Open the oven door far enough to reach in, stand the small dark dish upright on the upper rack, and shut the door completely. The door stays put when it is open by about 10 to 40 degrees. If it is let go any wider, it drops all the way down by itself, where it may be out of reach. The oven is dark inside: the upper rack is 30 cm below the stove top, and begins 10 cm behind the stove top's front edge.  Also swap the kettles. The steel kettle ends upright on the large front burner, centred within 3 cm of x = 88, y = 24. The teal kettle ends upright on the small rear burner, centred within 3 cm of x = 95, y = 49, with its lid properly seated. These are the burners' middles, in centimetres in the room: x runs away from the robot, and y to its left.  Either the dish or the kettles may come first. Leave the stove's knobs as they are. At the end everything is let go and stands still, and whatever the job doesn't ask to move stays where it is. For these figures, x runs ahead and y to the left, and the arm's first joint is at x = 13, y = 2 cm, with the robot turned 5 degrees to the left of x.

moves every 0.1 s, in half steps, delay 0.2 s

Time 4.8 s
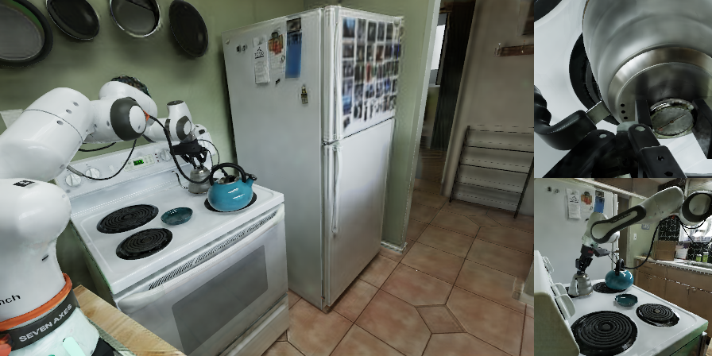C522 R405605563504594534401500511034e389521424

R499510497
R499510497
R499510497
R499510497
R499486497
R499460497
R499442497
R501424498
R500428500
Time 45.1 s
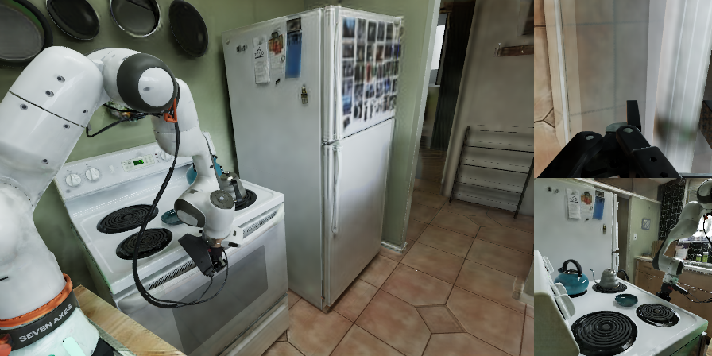C522 R434660444471591530436458565046e428497393

hold
hold
hold
hold
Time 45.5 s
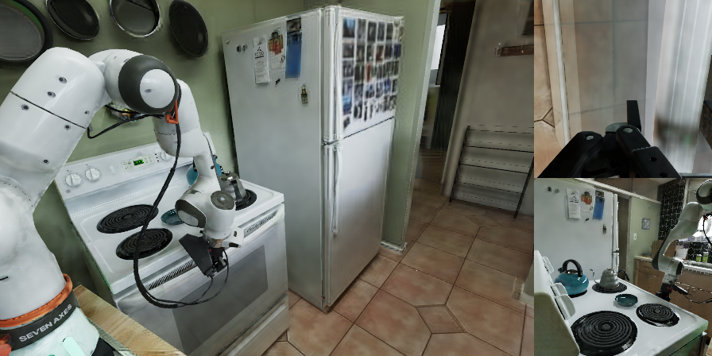C522 R434661444471591530437458565046e429498393

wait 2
R500498500500500500460
R500498500500500500460
R500498500500500500460
R500498500500500500467
R498498499500500500476
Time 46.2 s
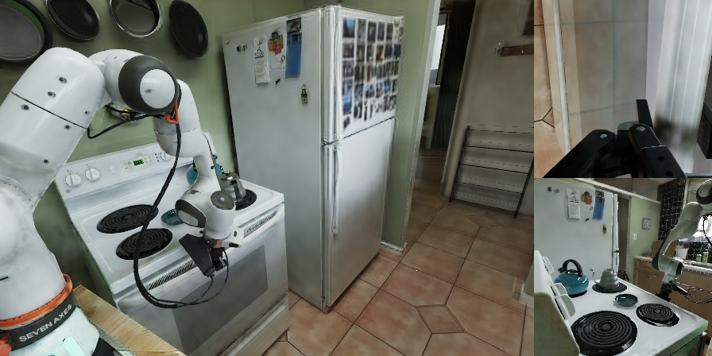C522 R434661444471591530437458565028e429498393

R498498499500500500476
R498498499500500500476
R498498499
R498498499
R498498499
R498498499
R513500484503500502490
R528504468505500503490
R553512446509500508490
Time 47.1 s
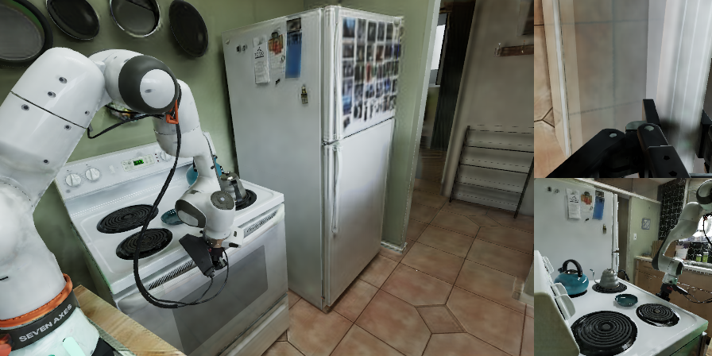C522 R434661444471591530437458565024e429498392

R577520421511500509490
R606534393512500511490
R629546368511500509490
R640560355509500508490
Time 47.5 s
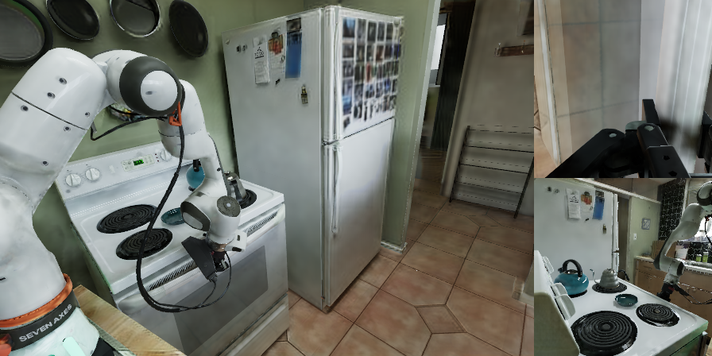C522 R436661443465587535439450562024e433499389

R645570352509500508490
R641580354508500506490
R635588359506500506490
R629596365506498506490
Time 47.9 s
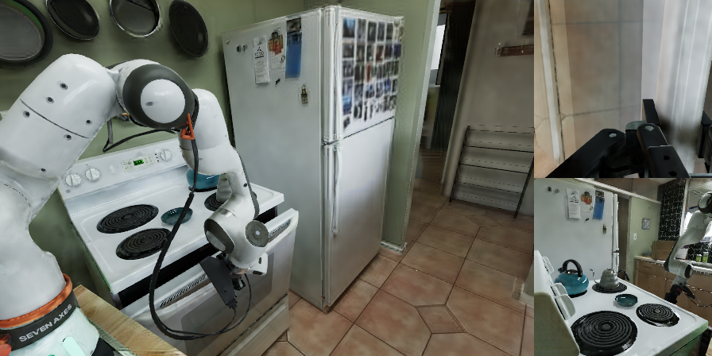C522 R450666429458580544445439557024e443505380

R623602370507496507490
R617610376506496509490
R613616381508496510490
R602616390506494509490
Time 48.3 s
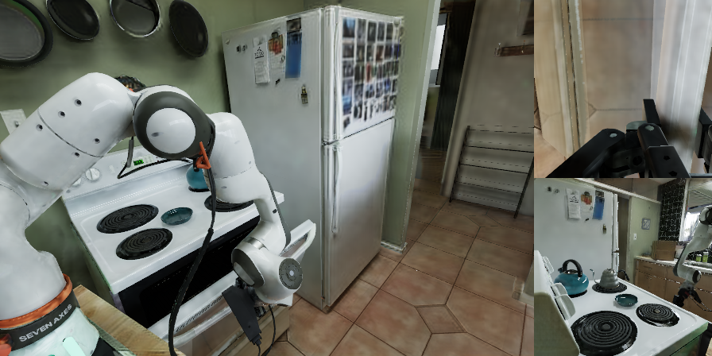C522 R465675413454573550450432553024e453517370

R593614401504494508490
R574600417501494506490
R559588434499494504490
R538566453496492502490
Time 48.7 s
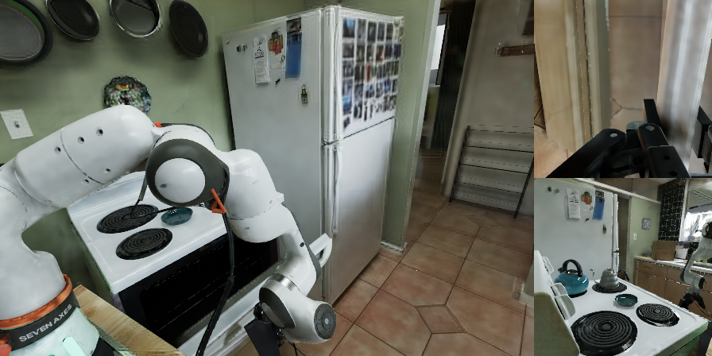C522 R478686401450567556454425548023e459534362

R524548468494492501490
R513536477493492500490
R507528483490492501490
R506526484490492501490
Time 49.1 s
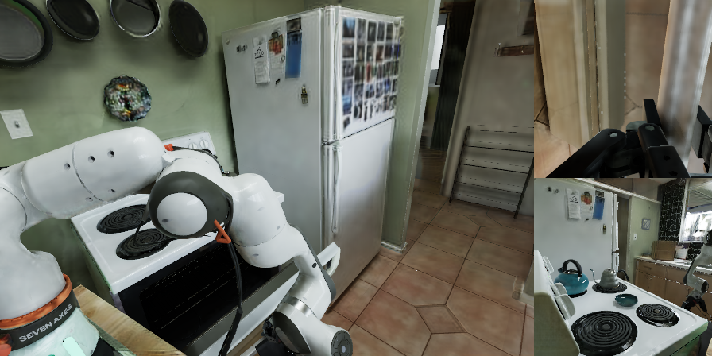C522 R483692396450564558455423546024e461544357

R506526484490492501490
R504524486490494501490
R502520489493496500490
R499516494
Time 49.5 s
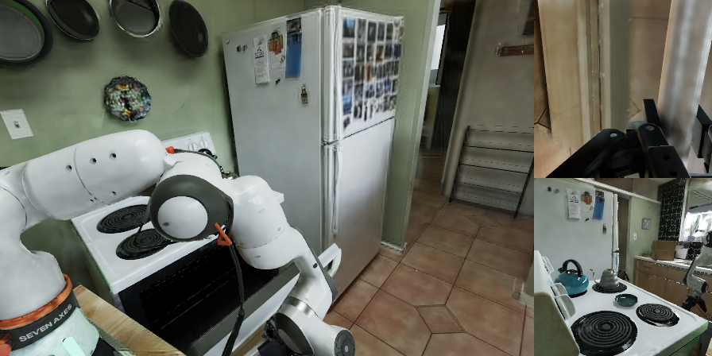C522 R484693395448565556454424546024e461545357

R495512497
R494510498
R494508498
R493508500
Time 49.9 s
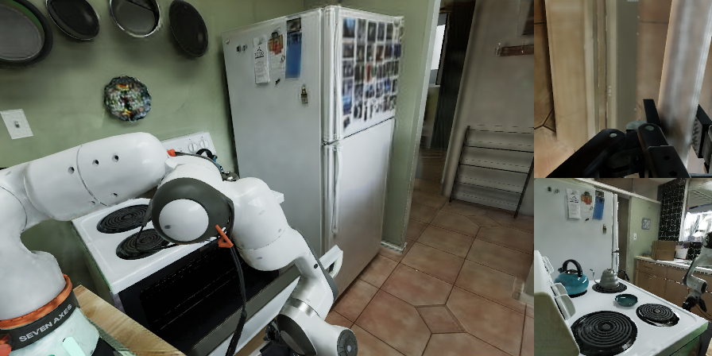C522 R484695394448566555453425546024e461546358

R493508500496500502520
R493506500496500502520
R493506500496500502520
R489506498496500502513
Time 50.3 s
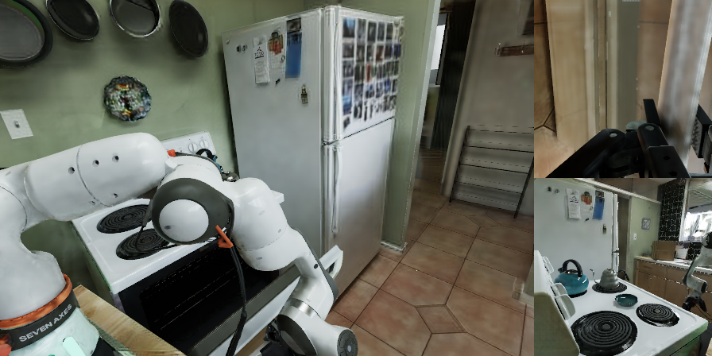C522 R485695394448566554453425546027e461547358

R489502495
R493498493
R496496495
R496494495
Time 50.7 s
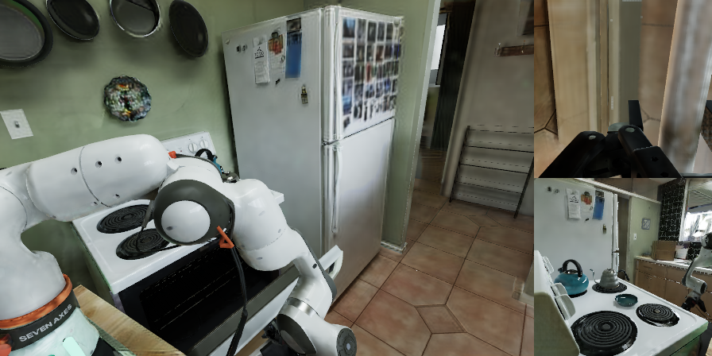C522 R484696395448566553453425547044e460548359

R497494498
R496494499
R496494499
R496494499
R512476486
R527458470
R546440456502502497500
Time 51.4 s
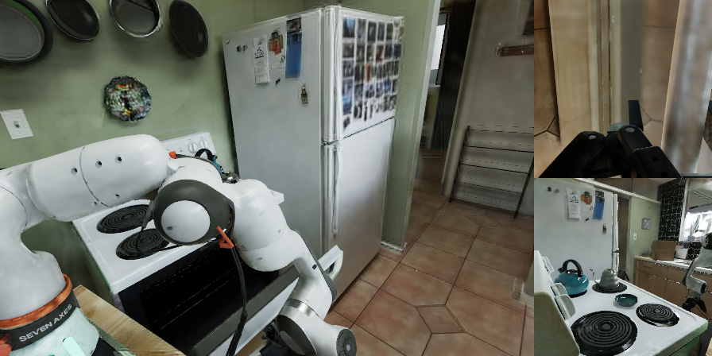C522 R484697394447567553453425548044e460547358

R557426451506502494500
R542418470510500492500
R524418489514496490500
R489406527519492486500
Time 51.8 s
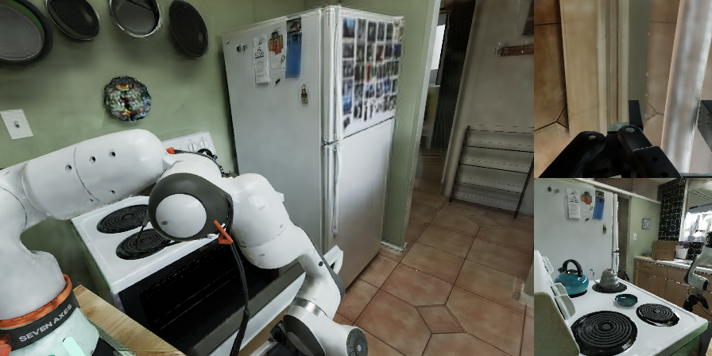C522 R491691388450569553452427549044e461543356

R464394558521488483500
R440378590522486481493
R428366608523488477493
R413364615521488476493
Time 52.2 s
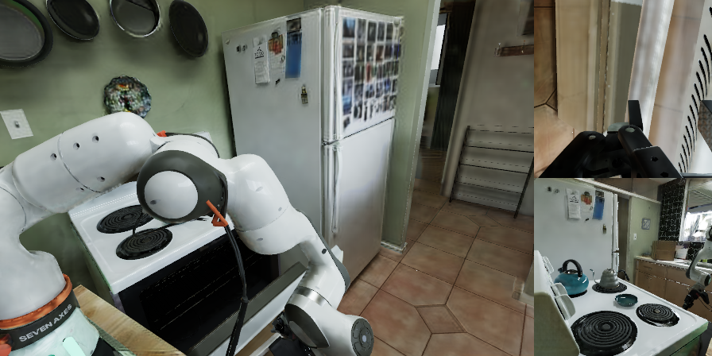C522 R492680390452568555446427542043e460533355

R406364615519488475500
R398370612517488475495
R397376611517488475500
R397384611518488473500
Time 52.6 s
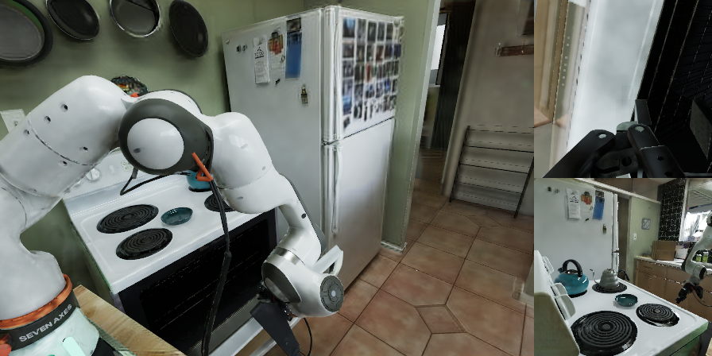C522 R481663408455567559437429531034e455514359

R397390611516488472500
R398396612516488472500
R398402612516488472500
R399408615517488471494
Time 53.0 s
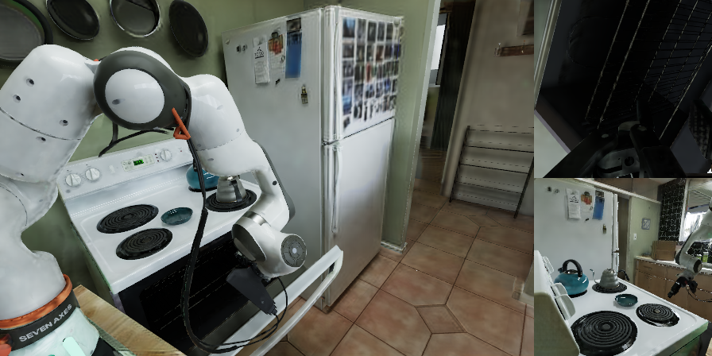C522 R466647427458566562428434522032e445499364

R399414615517488471494
R398420617517486471495
R398426620517486471500
R399432622517488471500
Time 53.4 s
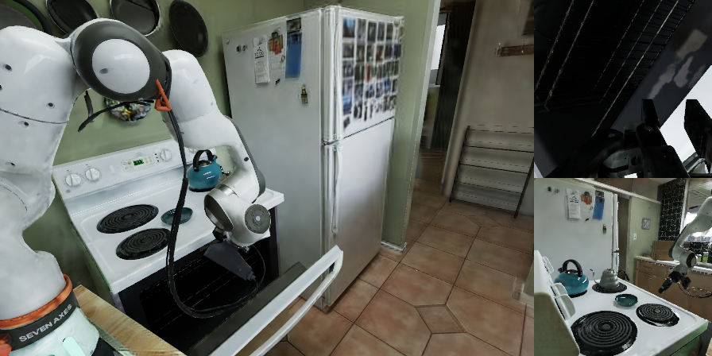C522 R450635446461565565420441512025e435488369

R398436627519488472500
R399442630519488472500
R401448631519486472500
R406454630519488475500
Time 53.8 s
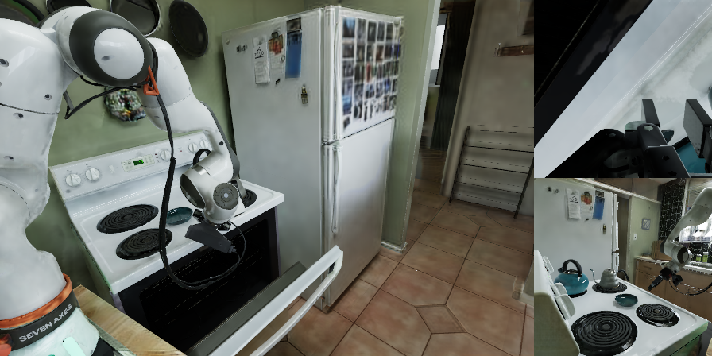C522 R432627464464565567413450502025e426483376

R414458632520488477500
R436466614518492481500
R456474595516496484500
R483484565512498489500
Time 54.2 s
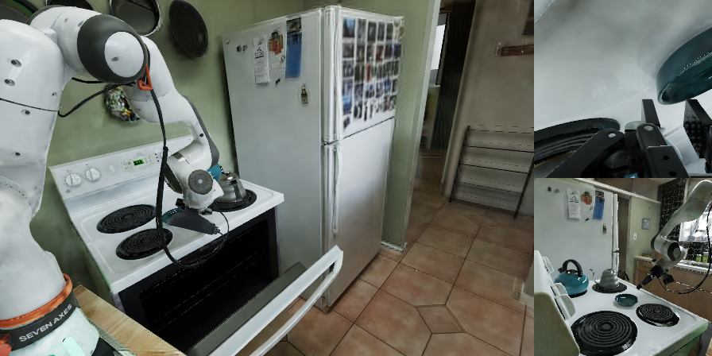C522 R415621481465564569409460491025e419482382

R503490545509502494500
R514496533508502496500
R516498530507504497500
R514498529507504497500
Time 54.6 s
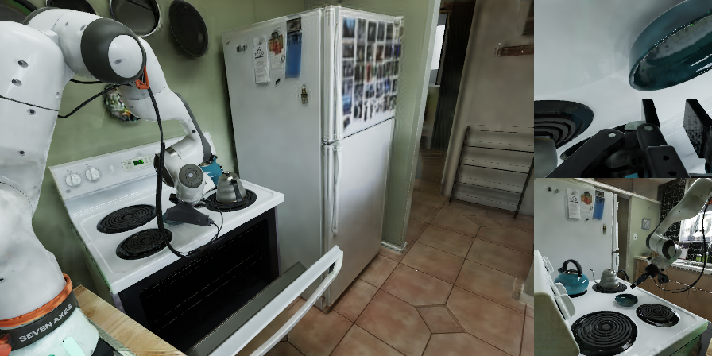C522 R409619487466563570408464487025e416482386

R516498527507504497500
R513498523
R508500517
R503500509
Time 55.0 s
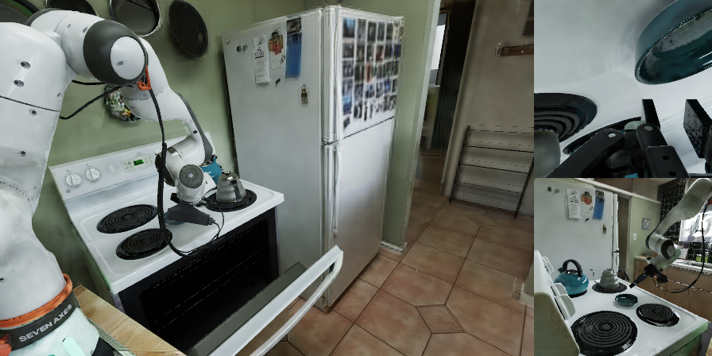C522 R410619489467562571407465488025e416483386

hold
hold
hold
R499498497
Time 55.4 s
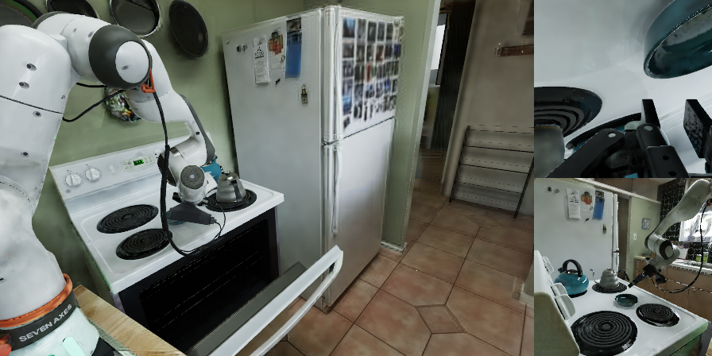C522 R411619491468561572407465488025e418484387

R499498497
R499498497
R499498497
R499498497
R499498497
R499498497
R499498497
R499498497
R499498497
R499498497
R499498497
R499498497
R497512508
R495528518
R492544526
R491560532
R493568529
R494572523
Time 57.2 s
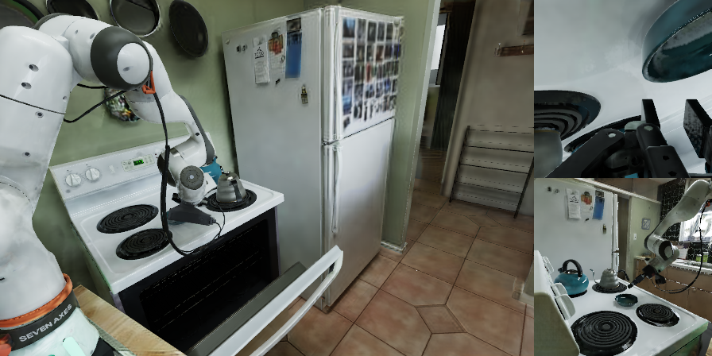C522 R410620492468561572407466487025e418485388

R498564518
R502554516
R503538517
R503526517
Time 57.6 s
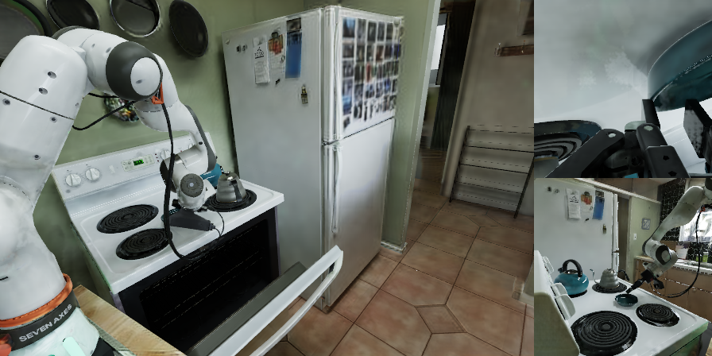C522 R408628493467562572407466487025e420490392

R504518515
R503516514
R504516512500502500474
R502516511500502500474
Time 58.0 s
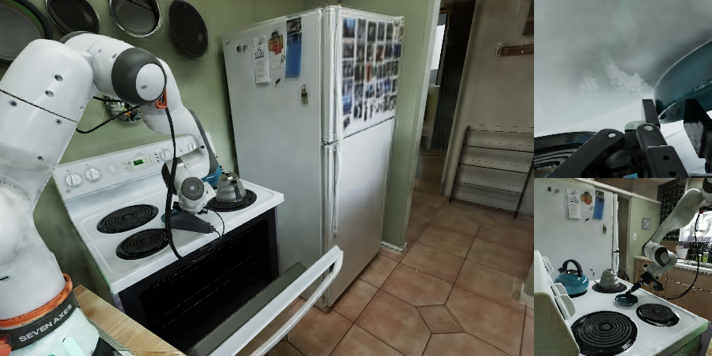C522 R408630494467561572407465487025e421492394

R503516509500500500478
R501514506500500500488
R501512503500500500492
R498512499497500501493
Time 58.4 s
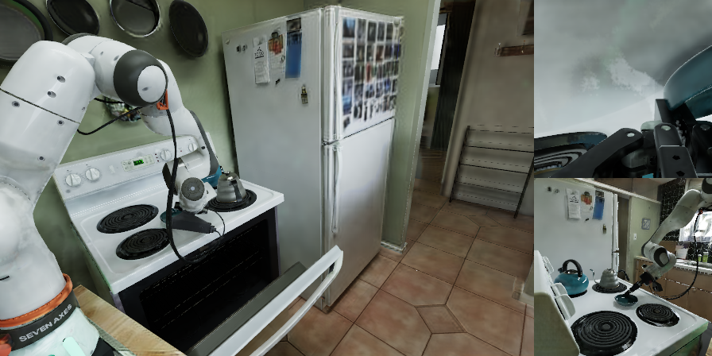C522 R408630495468561572407466488007e421493394

R499512497497500501493
R499512494
R499512494
R499512494
R499512494
R499488494
R499464494
R499448494
R499430494
R496432495
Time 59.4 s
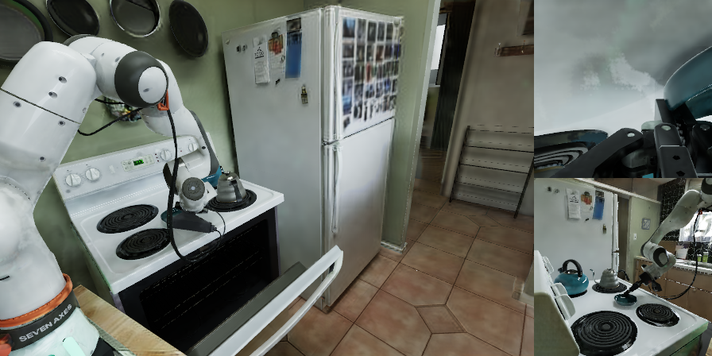C522 R409630496468561572407466488007e421493395

R492440490
R490454486
R488466482
R488472482
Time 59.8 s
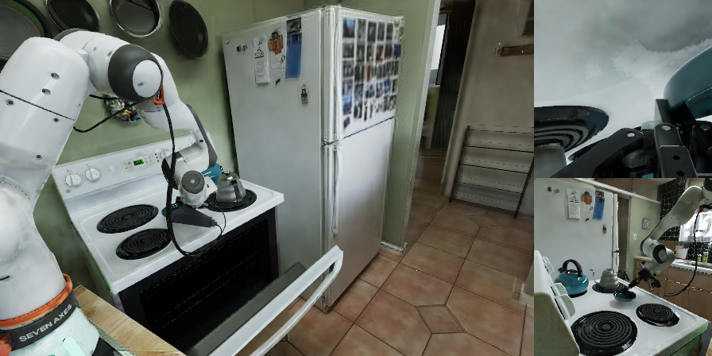C522 R410625497469562573406467488007e419490393

R488472482
R492472487
R497474491
R499482494
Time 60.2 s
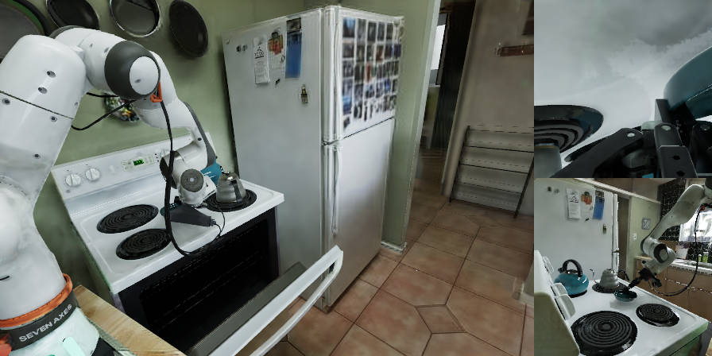C522 R409624496468562572407466488007e418489392

R501492498
hold
R499504504
R499504504
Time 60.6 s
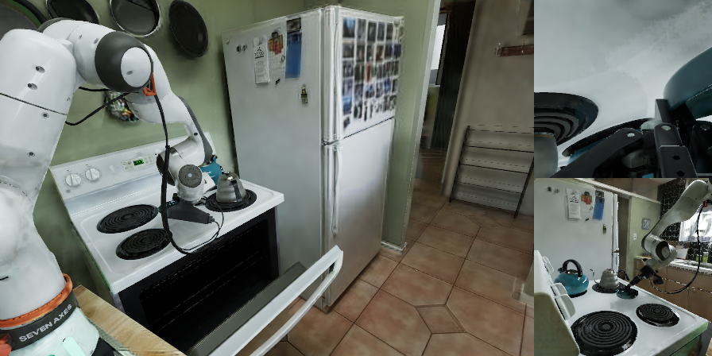C522 R409621494468563571407466488007e416486390

R498504506
R498504506
R499506504
R501506503
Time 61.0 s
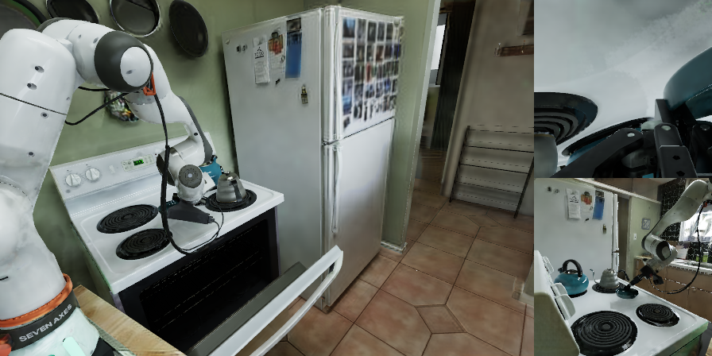C522 R408621494468562572407466488007e416486390

R501506503
R502506504
R502504504
R504502505
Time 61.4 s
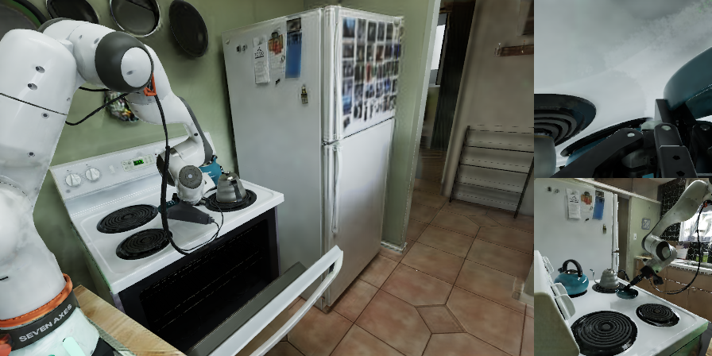C522 R408621494468562572407465488007e417486390

R504500505
R504500505
R504500505
R503502502
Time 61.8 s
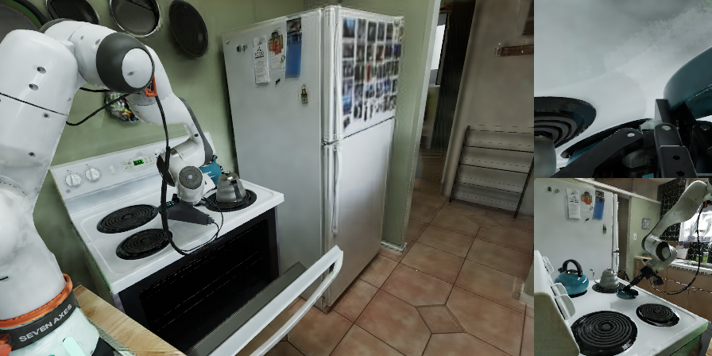C522 R408621495468562572407465488007e417486391

hold
hold
hold
hold
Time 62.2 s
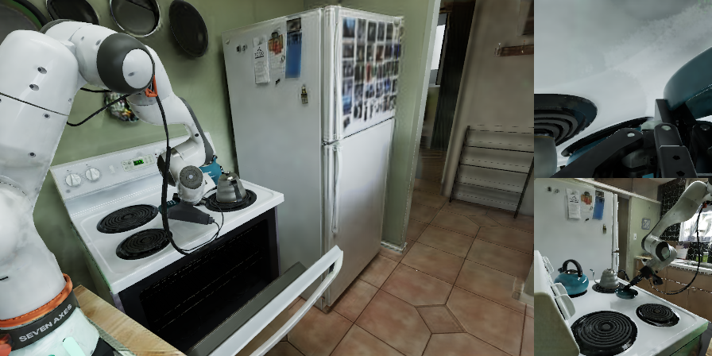C522 R408621495468562572407465488007e417486391

hold
hold
hold
hold
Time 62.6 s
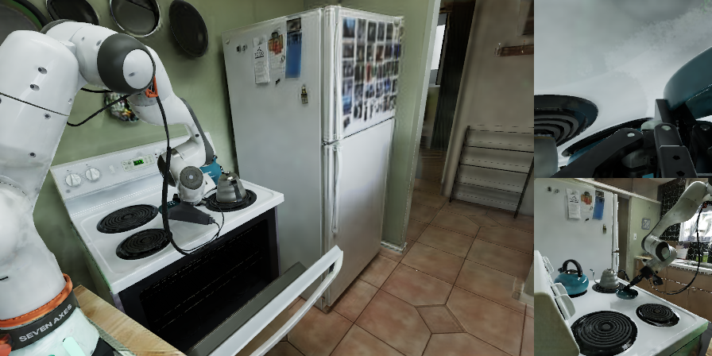C522 R408622495468562572407465488007e417487391

R518500483503498499493
R538500465
R571500434507496497493
R591498407508494498493
R606492385510492499493
R609486373510490499493
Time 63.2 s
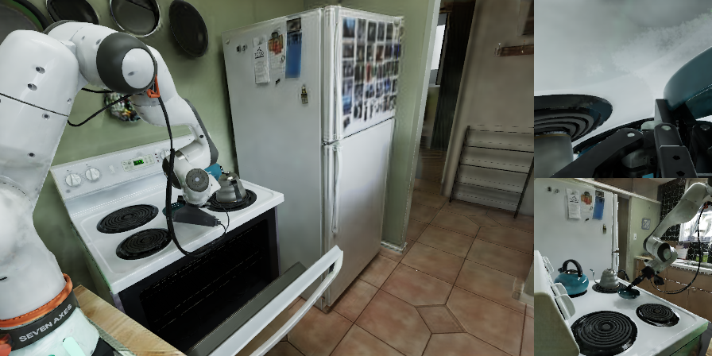C522 R415623491467561572407467486007e419487389

R606480371510490499493
R600478372508490498493
R593480375506490499493
R592482376506490499493
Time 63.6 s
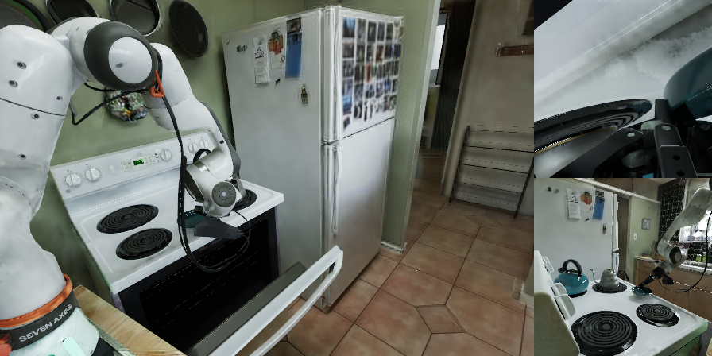C522 R435625475465557574407469480007e426486381

R588494383503490499493
R586504389501490498493
R568524416499492497493
R554542440498492496493
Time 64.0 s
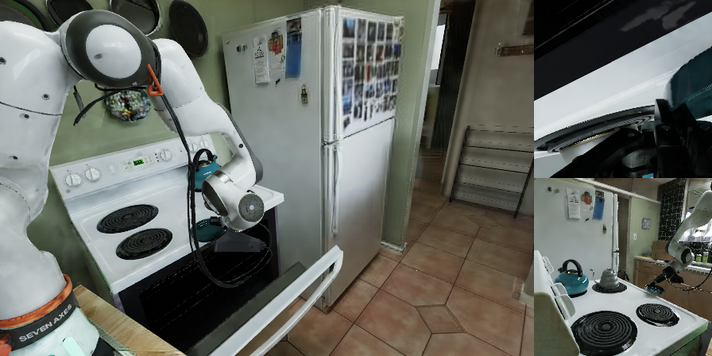C522 R452625456462557573408471475007e430486373

R527572470494492494493
R508594491491490492493
R492612509488490489493
R481622521484490487493
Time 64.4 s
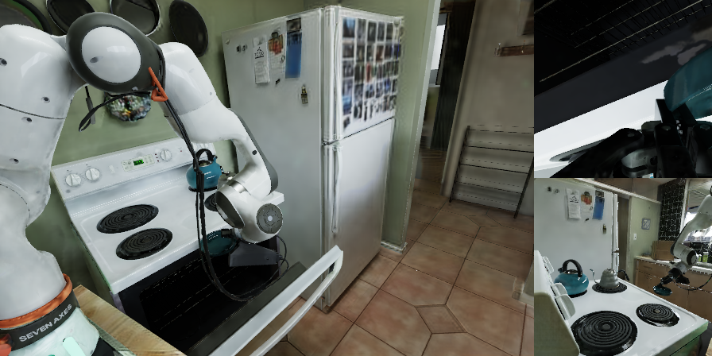C522 R460631445462560571407474472007e435489371

R473622533486492488493
R469616542488494489493
R465610549491498489493
R462606554494498491493
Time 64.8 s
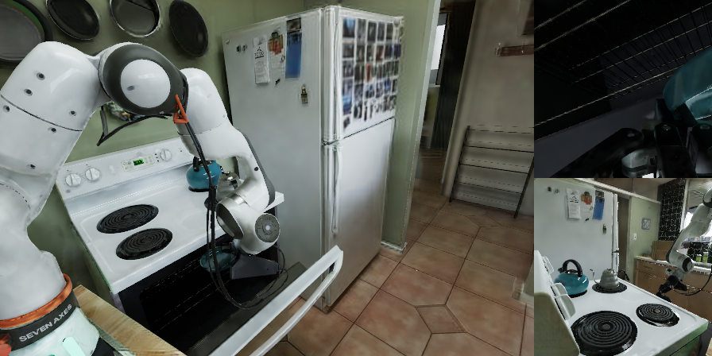C522 R457648446461567564408477468007e440498377

R457600558496500495493
R454598561497500498493
R449594565499502502493
R446590567501502503493
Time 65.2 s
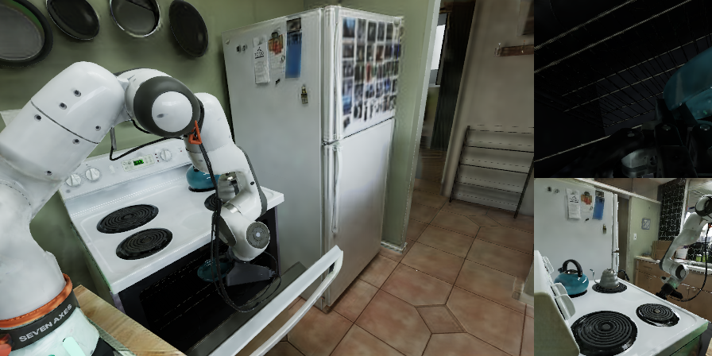C522 R450663453462571560408479466007e442509385

R448578564504504505493
R453570560504504505493
R459560554506504506493
R463552552506506506493
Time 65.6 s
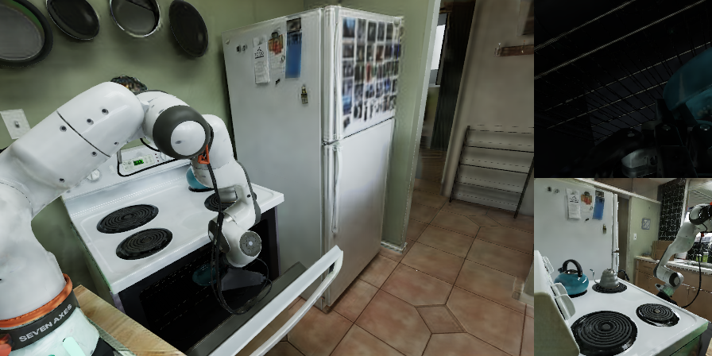C522 R441675461459569559410477464007e443521392

R461546551507506507493
R458544552508506510493
R456542552509506511493
R454542554509506511493
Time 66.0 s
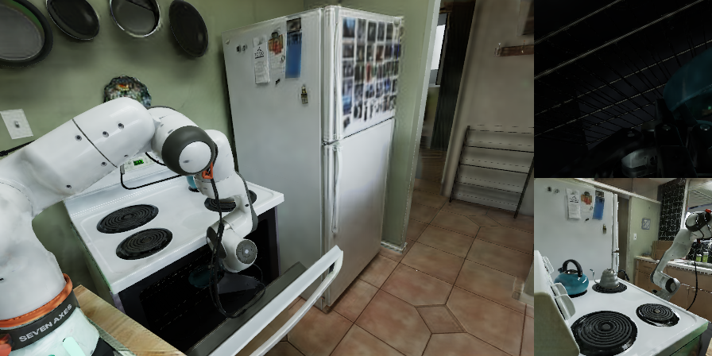C522 R434683467456566561410474464007e444530395

R453540555512508511493
R452538554514508512493e504574501
R451538556516508513493e504576498
R452538554517510514493
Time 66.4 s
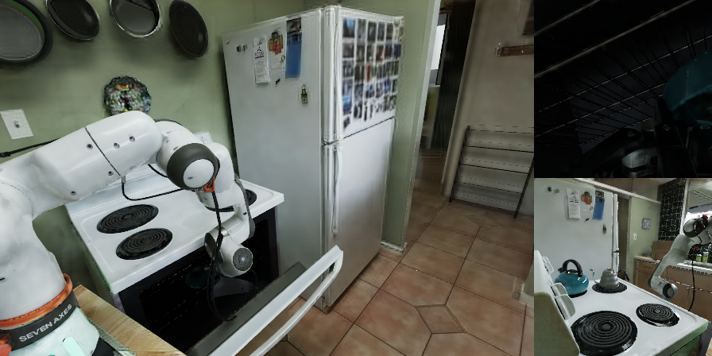C522 R428689473454562563412471463007e443539397

R454538554517510514493
R454536554517512514493
R456536555517512514493
R455536557519512515493
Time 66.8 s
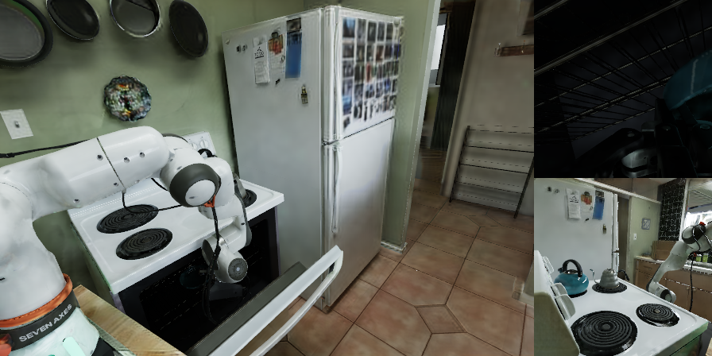C522 R420695479451556567413469462007e443549397

R462536549517512511493
R469536542515512510493e471564514
R479532534510510507493e471548519
R488528526507506504493
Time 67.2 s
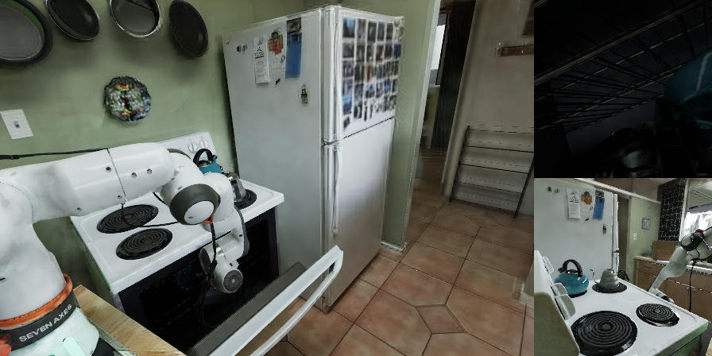C522 R413700484450548572414466463007e441559397

R494518520
R499508516
R502506511
R501506506
